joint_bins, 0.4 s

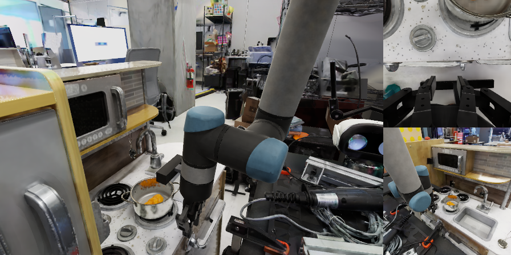R joints -187 -51 132 -176 -89 -7, 470 83 65, 10 0 -100, 0 -100 0, 34. Camera 291 439 482, 42 -83 -37, -89 -45 0

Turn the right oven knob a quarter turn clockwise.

127 138 118 140 132 125 103
